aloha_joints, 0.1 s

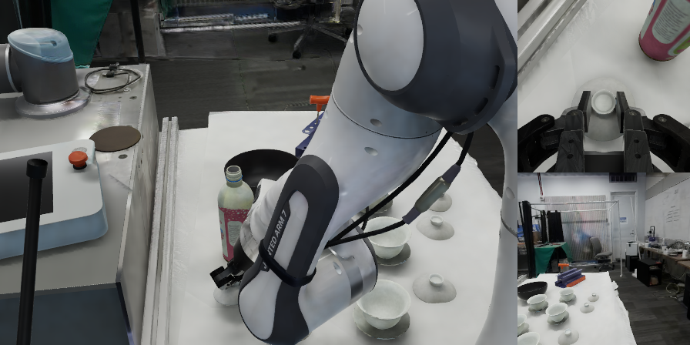R joints 18 14 11 -154 -12 201 -2, 440 305 64, 41 38 -83, 67 -74 0, 25. Camera -253 203 732, 83 6 -55, 5 -100 -4
[0.310, 0.237, 0.197, -2.695, -0.217, 3.513, -0.031, 0.30]

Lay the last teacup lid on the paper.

[0.397, 0.302, 0.138, -2.674, -0.113, 3.569, -0.078, 0.00]
